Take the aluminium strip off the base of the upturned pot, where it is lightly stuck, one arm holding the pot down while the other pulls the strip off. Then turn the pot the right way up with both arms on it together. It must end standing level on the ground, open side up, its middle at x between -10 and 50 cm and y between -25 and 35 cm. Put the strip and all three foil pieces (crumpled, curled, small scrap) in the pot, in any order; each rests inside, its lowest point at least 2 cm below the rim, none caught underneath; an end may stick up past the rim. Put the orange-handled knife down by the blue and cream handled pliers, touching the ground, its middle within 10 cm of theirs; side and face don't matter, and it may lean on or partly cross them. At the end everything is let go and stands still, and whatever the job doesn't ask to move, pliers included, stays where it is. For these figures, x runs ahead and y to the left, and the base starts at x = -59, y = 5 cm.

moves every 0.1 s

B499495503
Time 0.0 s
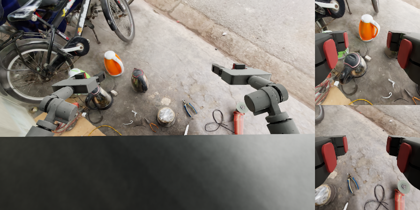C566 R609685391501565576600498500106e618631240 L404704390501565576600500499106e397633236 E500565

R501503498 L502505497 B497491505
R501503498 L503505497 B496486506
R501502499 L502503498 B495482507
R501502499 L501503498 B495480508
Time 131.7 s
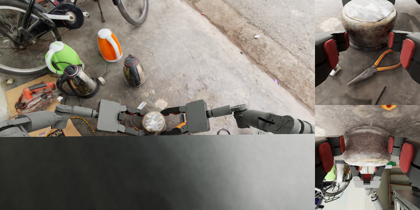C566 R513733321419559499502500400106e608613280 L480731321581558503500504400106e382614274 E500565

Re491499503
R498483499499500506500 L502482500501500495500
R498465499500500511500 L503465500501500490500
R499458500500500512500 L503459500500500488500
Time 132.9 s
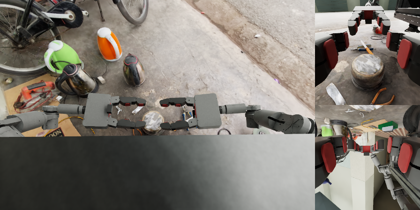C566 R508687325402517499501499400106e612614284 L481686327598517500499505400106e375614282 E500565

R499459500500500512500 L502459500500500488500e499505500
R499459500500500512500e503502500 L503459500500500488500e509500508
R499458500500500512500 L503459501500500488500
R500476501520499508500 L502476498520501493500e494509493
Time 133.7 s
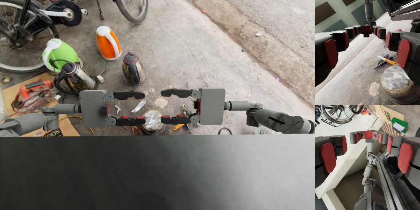C566 R513666320400500499501566425106e617615277 L488667318600500501501570428106e379616271 E500565

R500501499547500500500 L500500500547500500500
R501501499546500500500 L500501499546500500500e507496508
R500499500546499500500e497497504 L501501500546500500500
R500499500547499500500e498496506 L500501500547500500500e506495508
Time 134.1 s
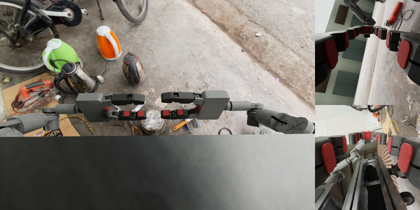C566 R513667319400501499501599484106e618615276 L488667318600500501500599490106e381616273 E500565

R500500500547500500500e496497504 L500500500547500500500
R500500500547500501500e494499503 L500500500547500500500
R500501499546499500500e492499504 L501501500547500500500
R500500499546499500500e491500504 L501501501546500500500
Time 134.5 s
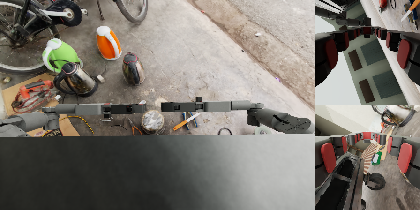C566 R514667320400501499501586552106e619615275 L488667319600500501500583556106e383615275 E500565

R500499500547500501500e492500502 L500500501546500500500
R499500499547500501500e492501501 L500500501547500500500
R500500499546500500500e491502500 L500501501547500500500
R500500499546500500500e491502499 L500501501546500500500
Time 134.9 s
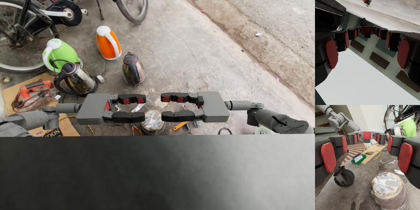C566 R514666320400501500500533595106e617616274 L488668319600500501499527596106e383614276 E500565

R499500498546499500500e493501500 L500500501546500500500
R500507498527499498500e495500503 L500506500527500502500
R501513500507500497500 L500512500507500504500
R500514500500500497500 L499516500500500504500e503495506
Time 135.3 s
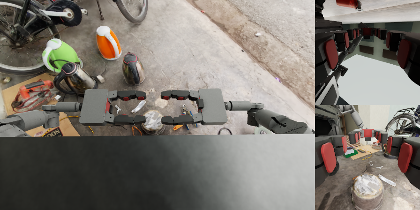C566 R513669319400503499499501600106e616617273 L487671320600504501499495600106e382615275 E500565

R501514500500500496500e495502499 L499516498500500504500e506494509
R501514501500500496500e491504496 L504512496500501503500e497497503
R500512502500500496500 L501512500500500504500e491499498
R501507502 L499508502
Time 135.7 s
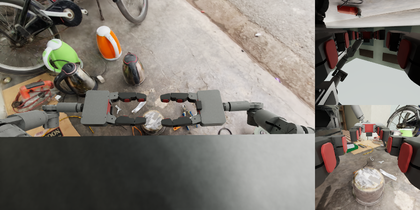C566 R514675319400509498498501600106e615618273 L488675320600508501499494600106e382615275 E500565

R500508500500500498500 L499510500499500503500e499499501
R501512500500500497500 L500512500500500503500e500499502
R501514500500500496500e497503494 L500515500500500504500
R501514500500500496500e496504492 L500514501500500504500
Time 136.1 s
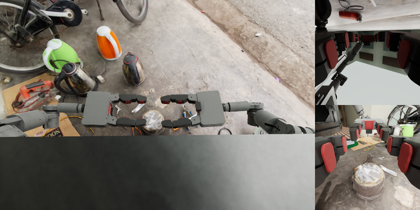C566 R514681319401514498498501600106e614619272 L488681320599513501500495600106e381615275 E500565

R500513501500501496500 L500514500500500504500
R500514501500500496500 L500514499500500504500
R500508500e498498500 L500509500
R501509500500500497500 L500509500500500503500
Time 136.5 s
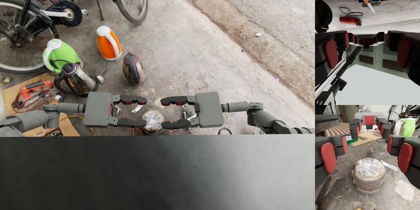C566 R514686318402518498499502600106e614620271 L488686320598517501500494600106e381615274 E500565

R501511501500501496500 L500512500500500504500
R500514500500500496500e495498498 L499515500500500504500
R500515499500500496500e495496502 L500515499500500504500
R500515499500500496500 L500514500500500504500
